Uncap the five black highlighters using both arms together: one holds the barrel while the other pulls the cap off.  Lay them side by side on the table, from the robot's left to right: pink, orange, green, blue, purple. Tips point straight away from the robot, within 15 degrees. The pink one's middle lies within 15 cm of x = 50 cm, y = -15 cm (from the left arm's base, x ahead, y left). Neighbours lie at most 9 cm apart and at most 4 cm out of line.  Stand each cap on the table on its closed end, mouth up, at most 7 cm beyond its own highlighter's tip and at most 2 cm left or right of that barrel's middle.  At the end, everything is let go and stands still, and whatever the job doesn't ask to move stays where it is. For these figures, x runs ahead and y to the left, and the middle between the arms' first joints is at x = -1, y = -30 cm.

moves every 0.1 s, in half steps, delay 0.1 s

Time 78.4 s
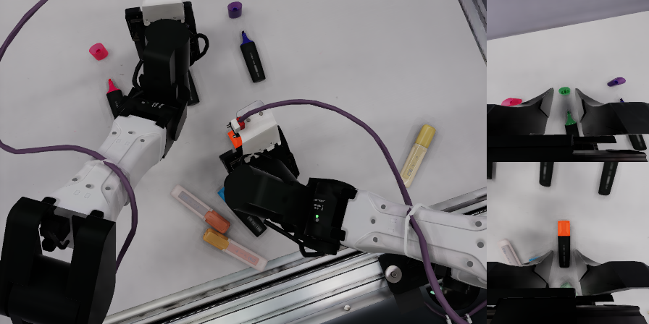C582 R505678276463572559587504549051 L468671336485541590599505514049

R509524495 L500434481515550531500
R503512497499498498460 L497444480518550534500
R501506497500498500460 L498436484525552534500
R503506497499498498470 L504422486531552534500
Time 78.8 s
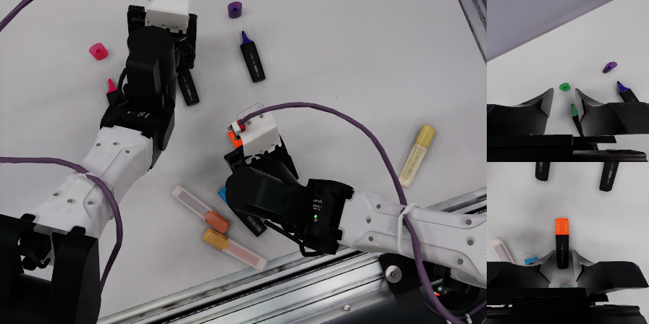C582 R505680276464572559587503549033 L468670332501542591598518491049

R503506497497498499485 L506410487537554531500
R505506496497500497485 L506404487541552532500
R505506496497500497485 L506406487543552531500
R505494496 L505412485546552533507
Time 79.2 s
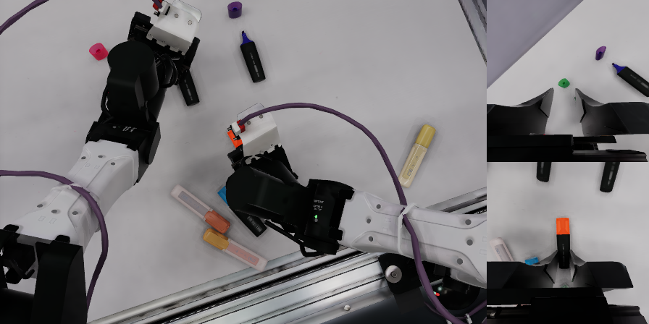C582 R505680276464572559587503550026 L469668329520538590588533467049

R505484496 L507414485546552533507
R505454496 L507416483547548532506
R505424496 L507416483547544530500
R503414497498500501490 L508416487545536524500
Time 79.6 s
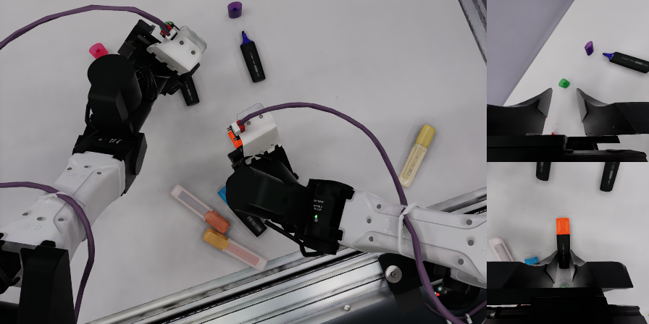C582 R506680275465573558587502550026 L469666326534534588576546453056

R488390508495504517490 L507418485547536524500
R481378517493506528490 L505418483547538526500
R483398517492506526490 L501424485543530521500
R475404526487510534490 L500424481546532522500
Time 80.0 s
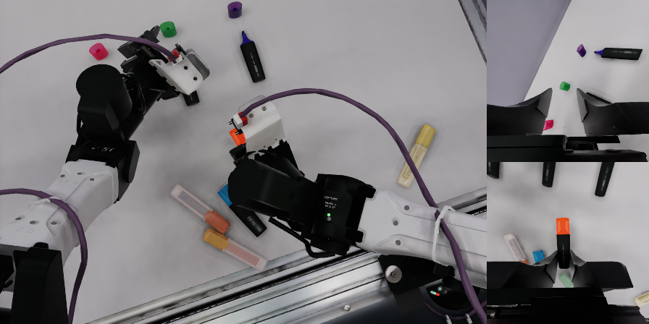C582 R506670275463574555586506550026 L471664324546528584562558447056

R468414529481510543490 L503422478549536525500
R462418535476512551490 L505424473554540527500
R452410538474512558490 L504422471557542529500
R441402538477510566490 L506422468559542530500
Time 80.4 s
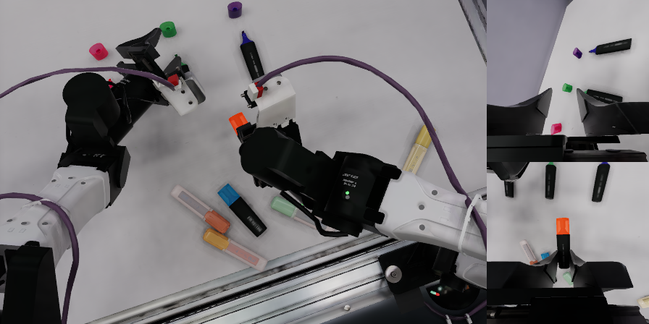C582 R506665279457576549587521544026 L471662322556523579547570446056

R431396538479510571490 L507426466561542529500
R427394541479510573490 L509428465561542529500
R428394543480510575490 L508432463563542528500
R431398544479510573490 L508438463563540527500
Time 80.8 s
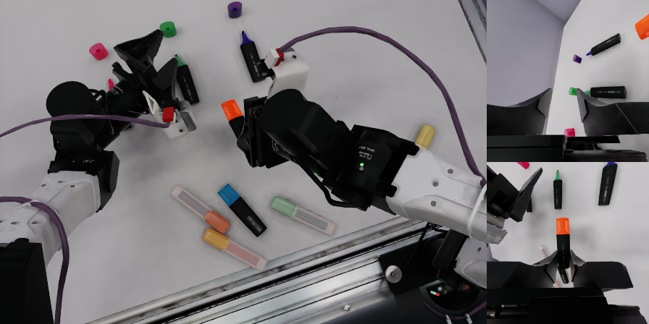C582 R502660284443571542582546533026 L472658319568515571529584454056

R433404543479510573490 L507448461561540527500
R436416542477510572490 L507460466555534523500
R440428540475510568490 L506472468548530521500
R446436538475510566490 L502484476535520515500
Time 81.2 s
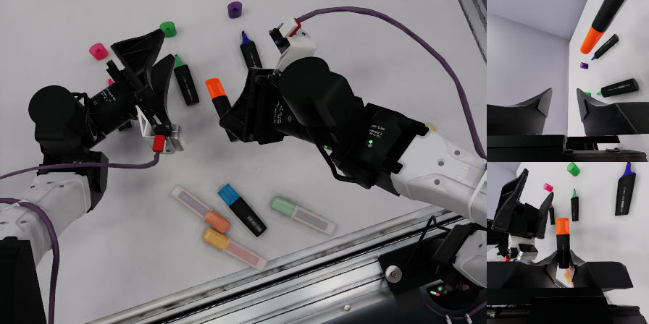C582 R495653290428558539568570520026 L473651316579507561513595472056

R448436538475510566490 L500490481525514510500
R448434540477510568490 L497490486517508507500
R449432542478510569490 L496492489512504504500
R453432542480510569490 L493494492510502503500
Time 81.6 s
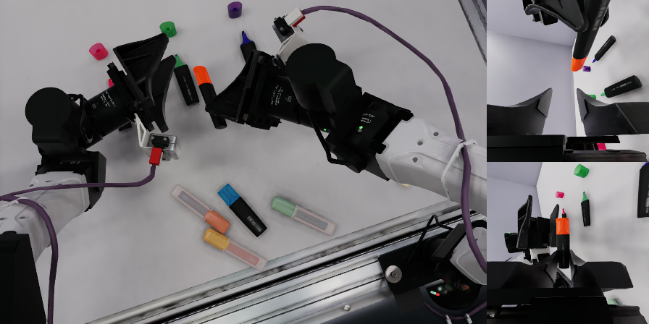C582 R490653295419546536550586504027 L475650314583505556507598480056

R459434540482508564490 L493494492509500501500
R465432534489508557490 L491496493507500502500
R472432529493506551490 L495500493
R477434525494506549490 L499502496
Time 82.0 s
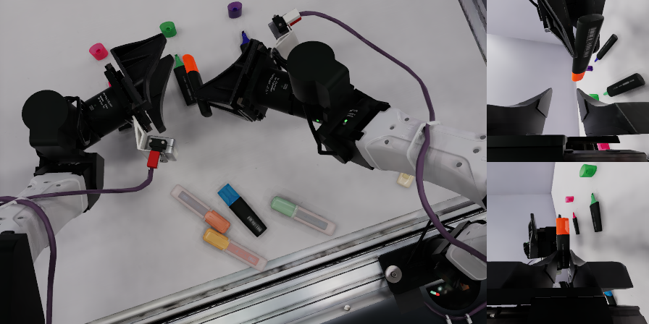C582 R485653299412532536531595490027 L474649313583504556506599484056

R481440524495506546490
R485446522497506539490
R488452519498506535490
R492452518499506534490
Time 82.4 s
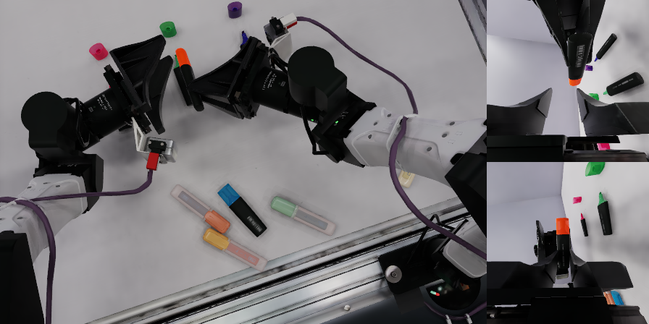C582 R483653301410523537517597482027 L474649313583504556506599485056

R493452515502504529490
R496456512504504522490
R498452511507502519490
R500450511510502516490
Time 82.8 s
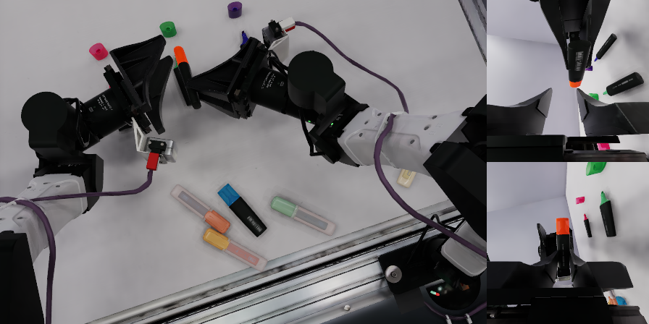C582 R482653302409518537510597479027 L474649313583504556506599485056

R499454509509502514490
R499458509508502512490
R499462509506502511490
R500468506505502509490
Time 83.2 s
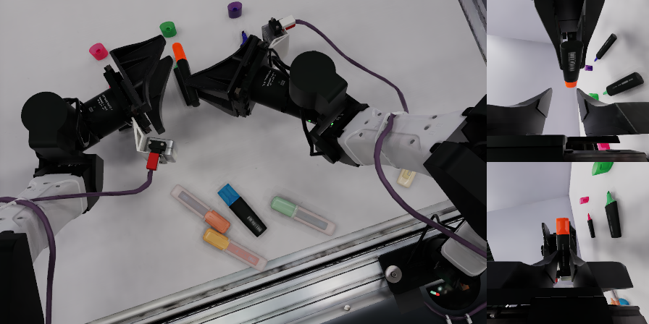C582 R482651303409514538507598480027 L474649313583504556506599485056

R500474506505500507490
R499478503504500505490
R499482503
R498484501
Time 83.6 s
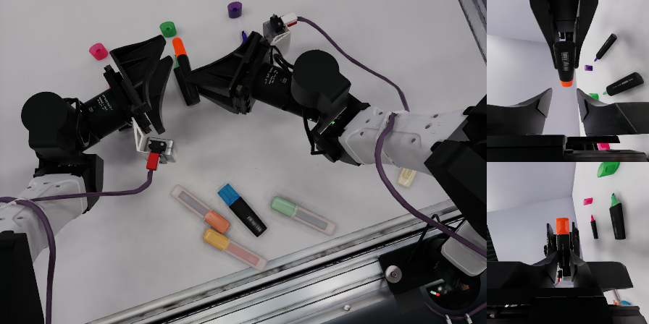C582 R482649304409512539504598481027 L474649313583504556506599485056

R498486501
R498488501
R496492501
R496498501
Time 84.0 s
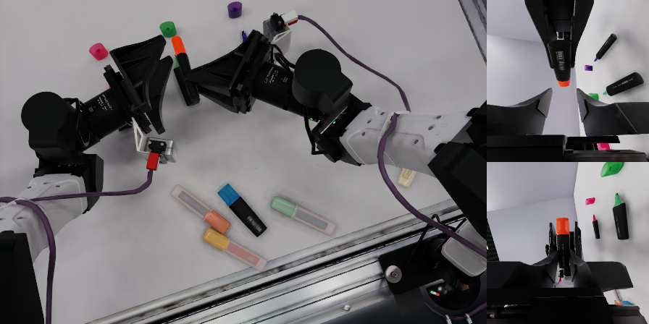C582 R482647304408510539504598482027 L474649313583504556506599485056

hold
hold
hold
R499504498
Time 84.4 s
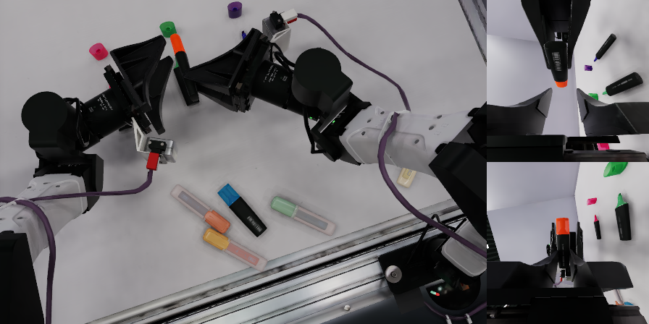C582 R482646304408510539503598483027 L474650313583504556506599484056

R499504498
R499504498
R499506498
R499506498
R499504498
R500504500
R500504500
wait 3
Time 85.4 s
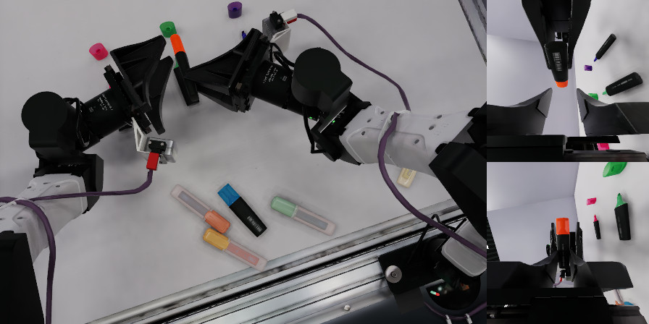C582 R482647304408510539503598482027 L474650313583504556506599484056

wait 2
L505496502
L511496507
L524494513
L535490520503500501500
L536488519
L533486520
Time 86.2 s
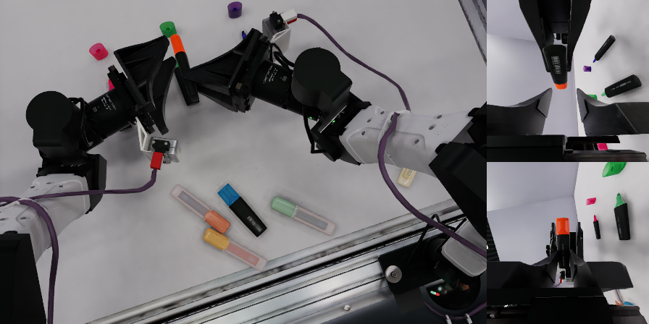C582 R482647304408510539504598482027 L476650313583505556506598483056

L517486519505500502485
L507488519505500502485
L505488515505500502489
L505488515507500502500
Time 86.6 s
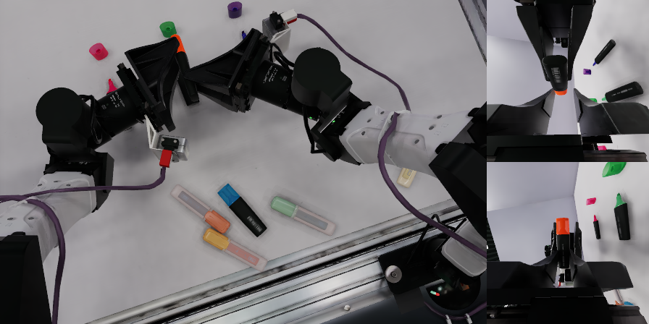C582 R482647304408510539504598482027 L478650314583506555506598482042

L505486515507500502500
L507484514509502501500
L507488513507502502500
L506496506504502501467
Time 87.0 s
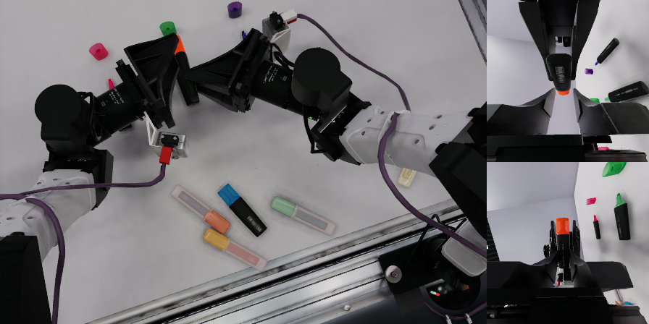C582 R482647304408510539504598482027 L478648315583505556505599484042

L504506501501500502467
L504508499500500500475
R501504497 L504500499502500499484
R501504497 L504500499500500500484
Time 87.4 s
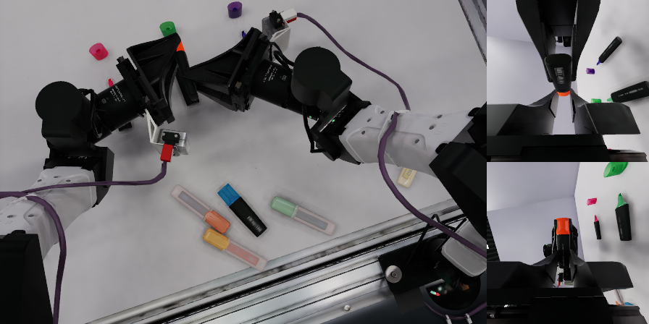C582 R481646304408510539503598482027 L478648316583505556505599485025

R501504497 L502500499500500500484
R502502495 L501502504
R503502490 L498502507
R510500480 L494504524
R515498469 L486506539
R518494455 L480508552
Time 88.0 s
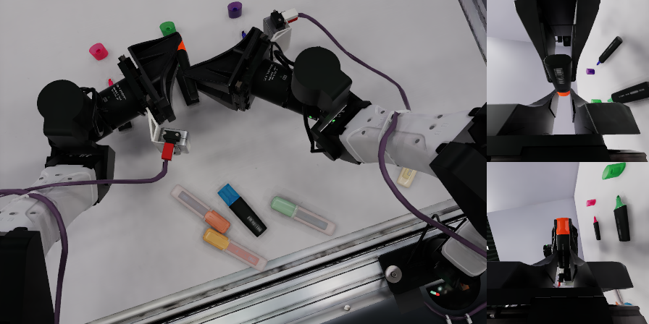C582 R482647305409511541503598482027 L479649317584504554505599485025

R516490439501494502490 L466508561
R511486424501486502490 L453508570498488501490
R504484409501480504490 L435510579496480501490
R502484406499474504490 L415510577496472499490
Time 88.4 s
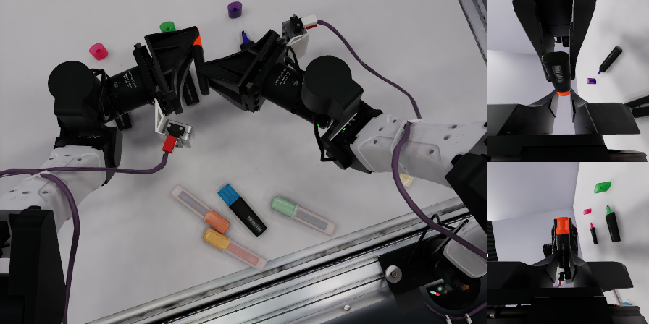C582 R487647306415512550504598482027 L486649319590503543503599487025

R501486406499470504490 L398512572494466500490
R516492456499484504490 L411504532487472492490
R527500492 L431494510481474483490
R518510504505500490490 L434488500477470472490
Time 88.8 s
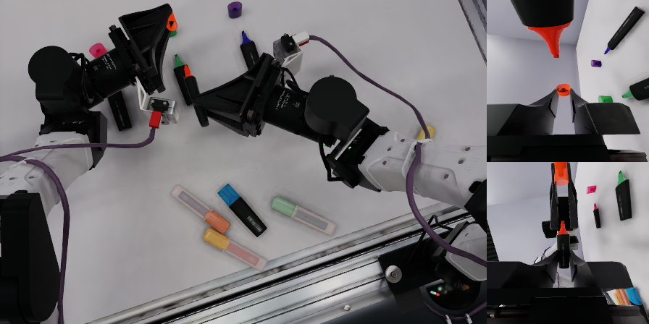C582 R486645294408511538505598483027 L473650329583503556507599485025

R506512504510500480490 L430486493475464464490
R487520507518498466490 L424482489473460461490
R474528511522496456490 L416470490476458457490
R464538519524498449490 L414458490480456456490
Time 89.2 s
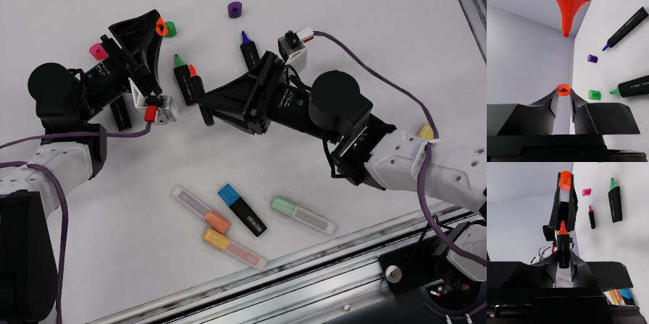C582 R487646295409517538513598487027 L468655328576501565521594474025

R465550515524498443490 L414450490483454457490
R469564515525500438490 L416452490485454457490
R473572518523502434490 L416458490483454457490
R476582521523504432490 L414464490482454455490
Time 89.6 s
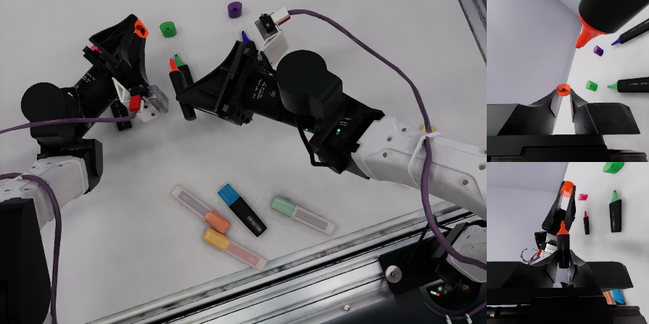C582 R479645296412529538532595501027 L460655327562498578542585468025

R476592521521504429490 L411470489482454455490
R480598522521504429490 L411472487482454455490
R484596521523504428490 L412474487482454455490
R487590522523504428490 L414476484482454455490
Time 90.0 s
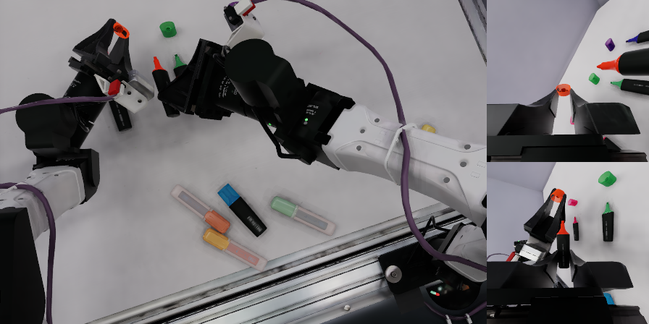C582 R472651298421546541555583513027 L451656326546499589562572469025

R488586521524504430490 L414482484482454455490
R489582523524504430490 L413492482479454454490
R493582522526504429490 L412500480477454453490
R495584523525504427490 L412506480475454454490
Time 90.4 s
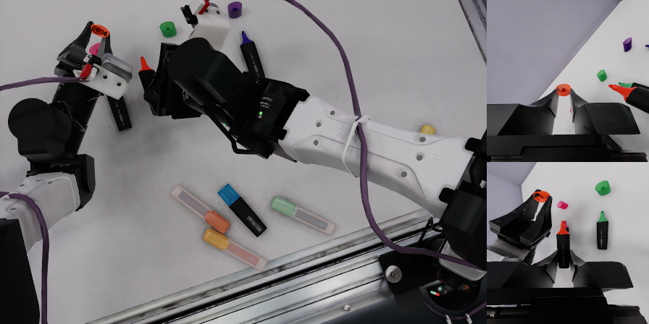C582 R465657301434559547573564522027 L443656326528501596579557476025

R497582522525502427490 L414506478475454454490
R501580521525504427490 L414508478476454456490
R504578522527504427490 L415512475476454456490
R513576519525504427490 L415516475476454456490
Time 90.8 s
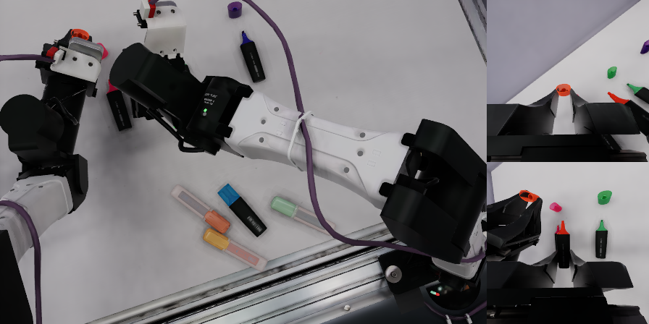C582 R458663303449568554586541530027 L434660324511510599591538486025

R518576515526504429490 L417516476476454456490
R532566512518504443490 L434500481486464467490
R539566509514506455490 L440492487489466470490
R541562509511506464490 L445480494494470472490
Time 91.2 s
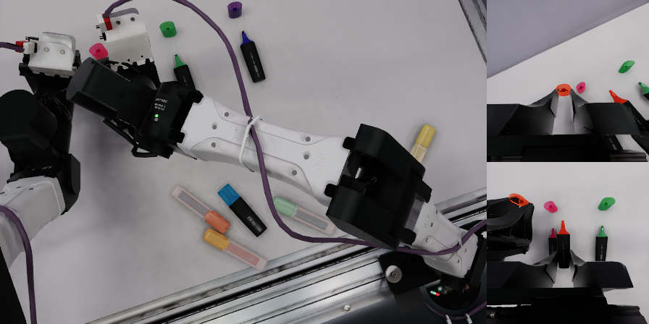C582 R455670304466572560593515535027 L426669320495526597598520500025

R533556509510506473490 L444474497497470473490
R525550510507506478490 L449466499499474479490
R522548507506506481490 L453468498500476483490
R519542506505506485490 L459468498501478485490
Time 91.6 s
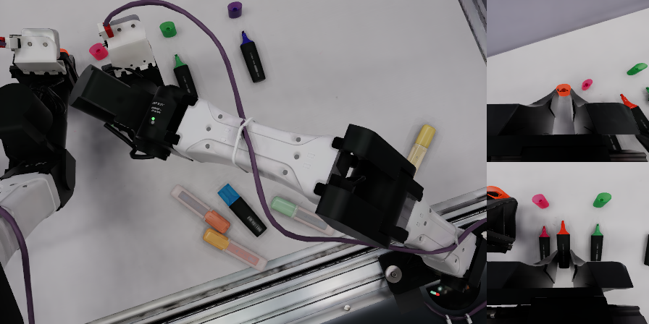C582 R457674305470573561593510534027 L422672320488532594599511509025

R517540507505504485490 L461466499503480484490
R517540505506504487490 L460466500503478484490
R517540505506504487490 L462464501504482488490
R517540505506506487490 L463464503505484490490
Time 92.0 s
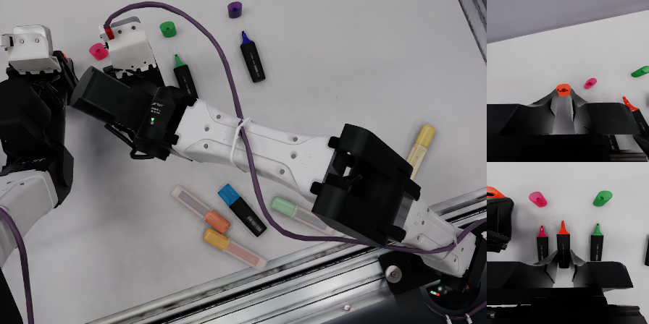C582 R457675305471573561594509534027 L421674319484537592599505515025

R517540505506506487490 L467466501506486492490
R518542504504506488490 L469464503508488493490
R517540505504504488490 L470462504509488495490
R516538503504504488490 L472460504509490497490
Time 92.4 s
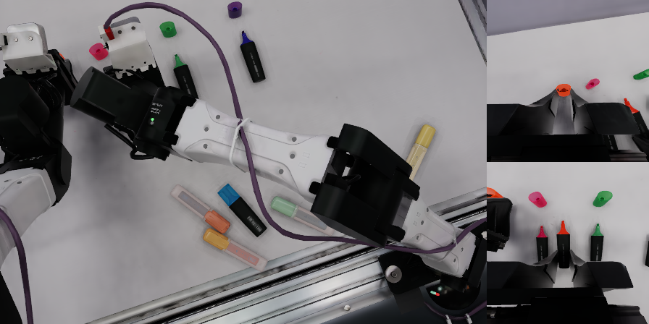C582 R457676305471573562594508534027 L420675318483539590598502518025

R516536503504504488490 L472460504510492499490
R515528501503504490490 L472460506510492499490
R510514499502502495490 L472460506508492499490
R506500500 L476460504508494499490
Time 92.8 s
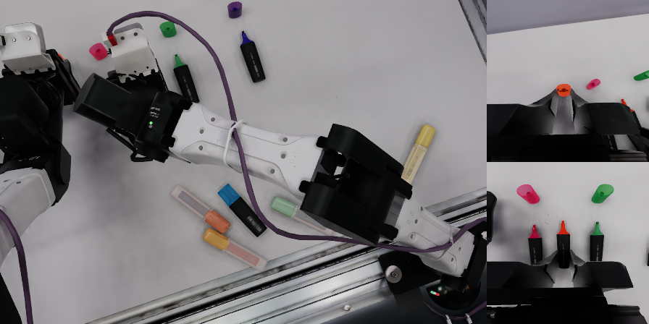C582 R458680306475573564594503533027 L419674318481539590598502520025

R506500500 L485464505508496499490
R506500500 L495472504506498500490
R506500500 L501486504
R506500498
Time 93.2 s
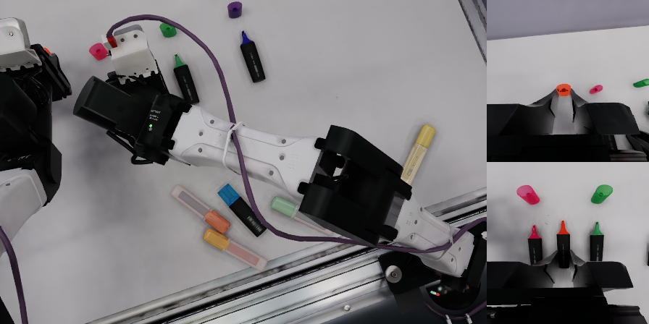C582 R458680306476572565595503532027 L416669319479536591597500523025

R505500496 L504506499
R504500494 L504506499
R504500494 L504506499
R504500494 L502506499
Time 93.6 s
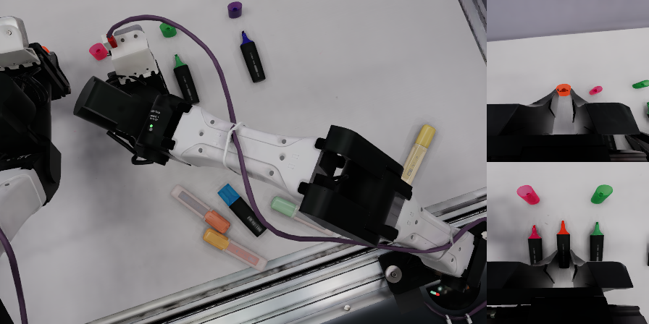C582 R458680306475572565595503532027 L416669319479536591597500523025

R504500494 L502506499
R504500494 L501504497
R502500495 L501504497
R503500497 L499504498
R503500497 L499504498
R503500497 L501504497
R501500496 L502504499
R501500496 L501504497
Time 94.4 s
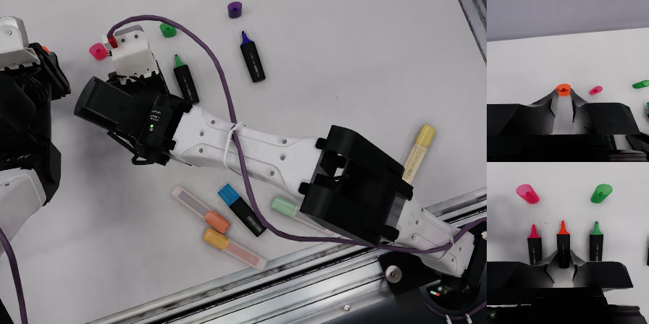C582 R459680305476572565595503532027 L416669319479536591597500523025

L499504498
L499504498
L499504498
L502504499
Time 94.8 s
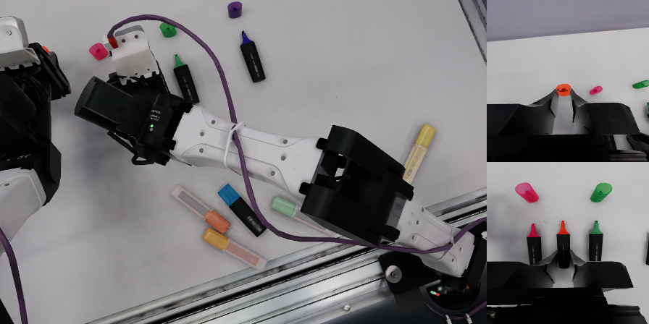C582 R459680305476573564595503533027 L415669319479536591597500523025

L501504497
R498500501498500501525 L502504499
R498498501500500500525 L499504498
R498498501500500500522 L499504498
R499498504 L499504498
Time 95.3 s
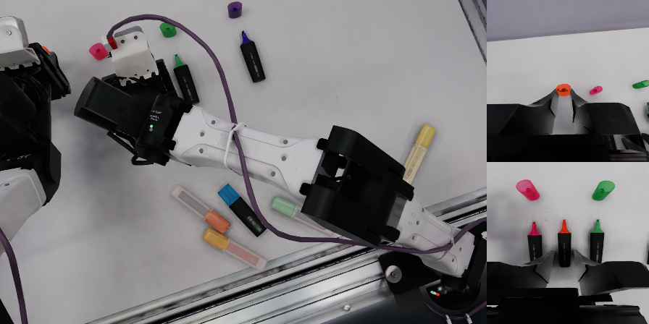C582 R459680304475574563594503534049 L415669319479536591597500523025

R500488506 L499504498
R500478506 L499504498
R498448507
R494418508 L502504499
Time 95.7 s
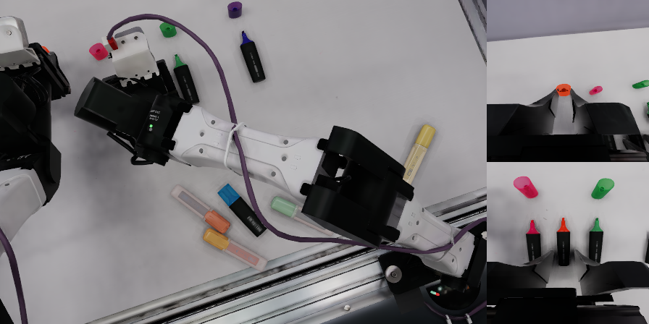C582 R460680303478575562594500534050 L415669319479536591597500523025

R489412510505502507500
R491400503506500511500 L509498501
R499396492503496509500 L514494504
R517406471499492509500 L538490512499502498490
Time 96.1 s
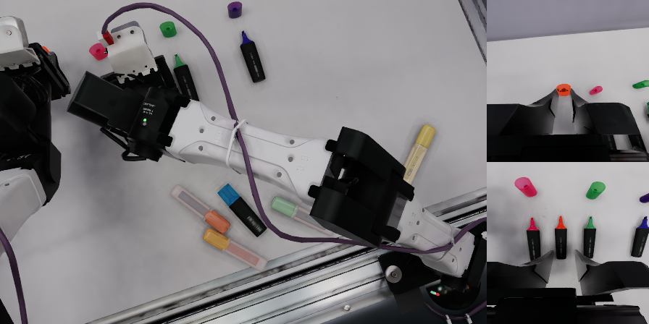C582 R462675302481578560594497534050 L415669319478536591597500523025

R526410455498488511500 L563488522
R529426451498488511500 L578484527
R532448442497486510500 L586482537501504497490
R527466437496486508500 L583482543
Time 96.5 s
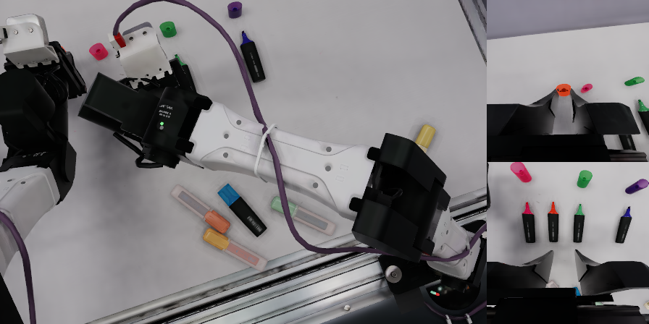C582 R470667296480582554592497538050 L424670320480537591598501521025

R530480434494484506500 L579488544502500495490
R526478436494486508500 L580506539
R526474436495486510500 L581524537496498495490
R527472437496486512500 L580532533494498496490
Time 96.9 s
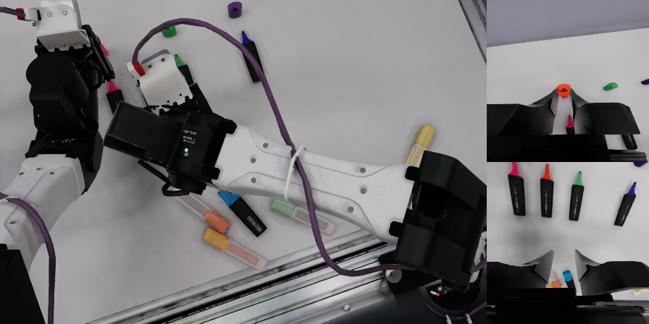C582 R480668284482587546589495545050 L437666326483535592598500518025

R526476436496486512500 L568534531496498495490
R526482436495486510500 L556534527
R524486436493486511500 L547536524
R526492436493486511500 L531540521
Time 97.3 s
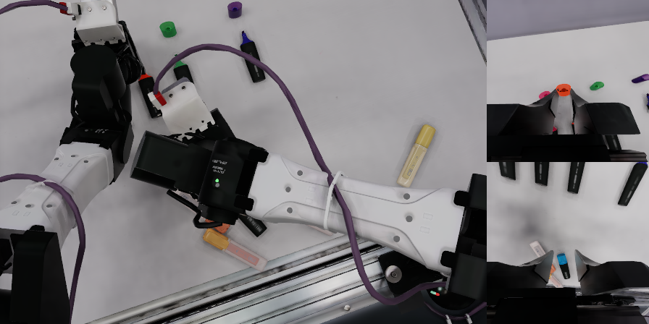C582 R489667272481590539585495552050 L447672329484538591599500517025

R530496434493486509500 L524538519501498497490
R527496437493488509500 L517532519
R508492457496492512500 L512514521507498495490
R504496464496492512500 L510502522509500497490
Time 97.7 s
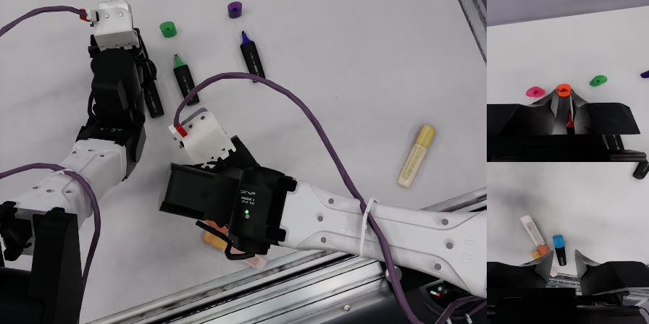C582 R498669261481593532581496559050 L449680329483541590598501518025

R502498470498494511500 L512496521511500496490
R504502471497494510500 L511498519509500497490
R496498472498494511500 L510500517508500497490
R492496477498494513500 L510502516507500495490
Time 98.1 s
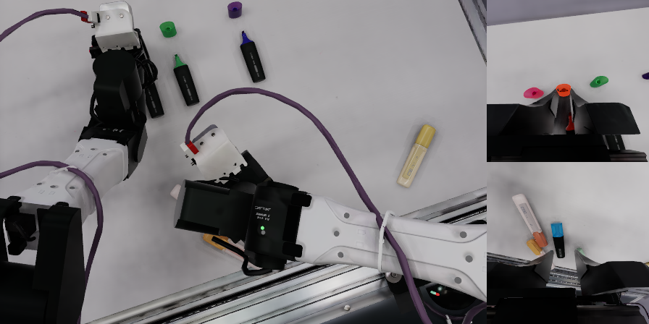C582 R503670255482595527578497563050 L450680330483540590598500518025

R488494485500496513500 L512502515505500496490
R487496488500498513500 L512502515505500496490
R484496491500498513500 L509502514
R486498490500498513500 L511502513
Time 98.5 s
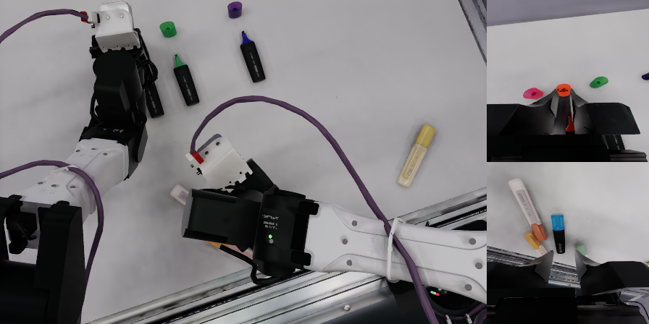C582 R505671253482595524577498564050 L450680330483539590598500518025

R486500490500496513500 L511502513
R482496492502496512500 L511502513
R477494495503498514500 L510502511
R473492501503500516500 L509502507
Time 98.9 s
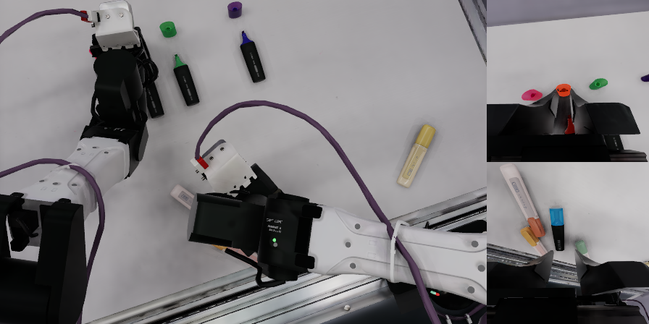C582 R507672251483596522576498565050 L450681331483538591598499518025

R473492503503500516500 L505502502
R474492505505500515500
R472492506505500515500
R472492506505500515500
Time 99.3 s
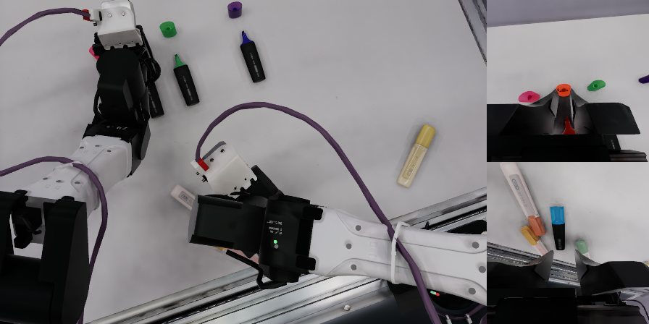C582 R507672250483596521575499566050 L451681332484537591598498518025

R474492505505500513500
R481496507503502509500
R489498506
R496500506
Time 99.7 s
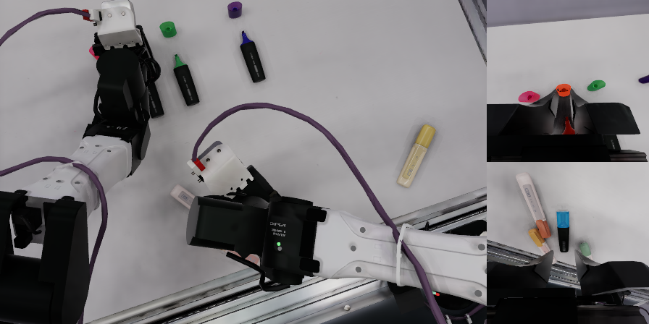C582 R504671250477595522575503566050 L451681332484537591598498518025

R501500504
R503502503
R503502503
R503502503
